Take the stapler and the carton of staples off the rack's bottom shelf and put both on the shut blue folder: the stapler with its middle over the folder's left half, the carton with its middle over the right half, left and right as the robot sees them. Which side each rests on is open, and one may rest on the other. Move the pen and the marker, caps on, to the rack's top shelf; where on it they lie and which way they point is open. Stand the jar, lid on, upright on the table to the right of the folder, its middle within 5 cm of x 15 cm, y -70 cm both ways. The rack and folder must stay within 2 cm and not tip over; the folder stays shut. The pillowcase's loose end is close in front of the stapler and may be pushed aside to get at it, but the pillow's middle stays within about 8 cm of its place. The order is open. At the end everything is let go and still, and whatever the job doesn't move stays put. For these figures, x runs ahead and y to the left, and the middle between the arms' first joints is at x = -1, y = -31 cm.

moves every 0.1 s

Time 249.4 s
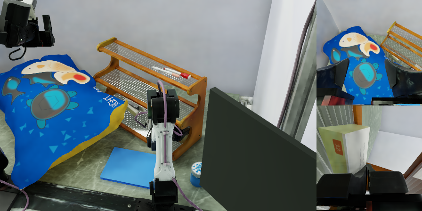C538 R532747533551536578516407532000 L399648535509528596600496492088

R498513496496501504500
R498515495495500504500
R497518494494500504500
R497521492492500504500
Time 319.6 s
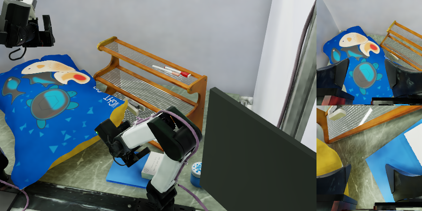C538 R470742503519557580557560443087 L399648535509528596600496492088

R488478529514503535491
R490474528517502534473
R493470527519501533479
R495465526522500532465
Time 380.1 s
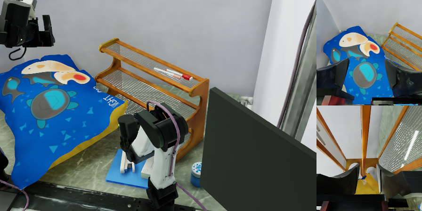C538 R490722522546511588504599485042 L399648535509528596600496492088

R509505475498503503500
R509503477499503503500
R510504482500504503500
R508500484502503504500
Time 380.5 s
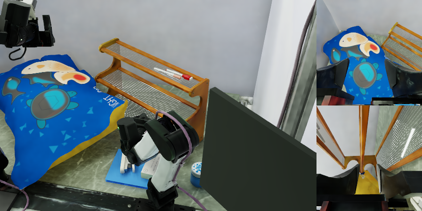C538 R490722517543515589505598481042 L399648535509528596600496492088

R505493486505502506500
R505490488506502507500
R507492492506504506500
R508498494504505505500
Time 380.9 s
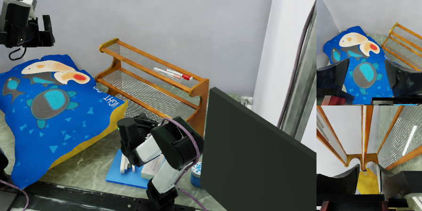C538 R489720515540514590503599483042 L399648535509528596600496492088

R508502495504505504500
R508501495504505504500
R508500496504505505500
R507497497505505505500
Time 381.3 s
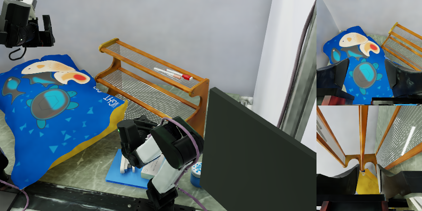C538 R490721514542515590502598483042 L399648535509528596600496492088

R505494499505504504500
R503496499504502503500
R502497500
hold
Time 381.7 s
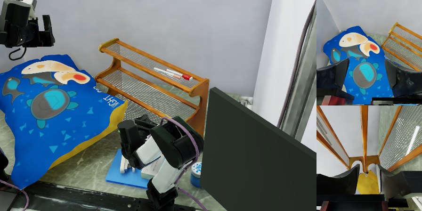C538 R491720513544512589499599487042 L399648535509528596600496492088

hold
hold
hold
hold
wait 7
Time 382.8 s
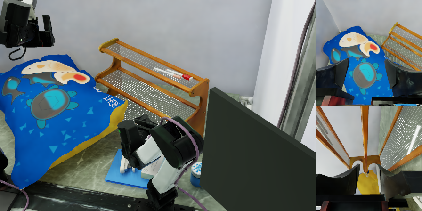C538 R491720513543512589498599487042 L399648535509528596600496492088

hold
hold
hold
hold
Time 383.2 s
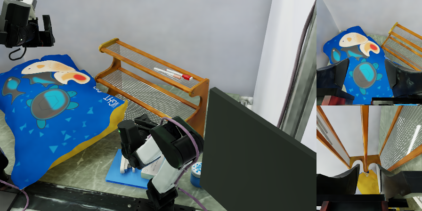C538 R491720513543512590498599487042 L399648535509528596600496492088

done
